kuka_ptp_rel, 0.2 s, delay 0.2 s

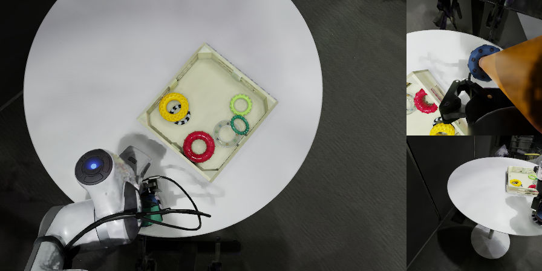R joints 10 19 3 -137 -2 143 0, 427 97 50, -22 -6 -97, -26 97 0, 82. Camera 496 -78 963, 12 0 -99, 4 -100 0

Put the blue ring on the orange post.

PTP_REL {A1 -0.15, A2 0.01, A3 0.15, A4 0.00, A5 -0.06, A6 0.00, A7 0.09}
GRIP(42.9)
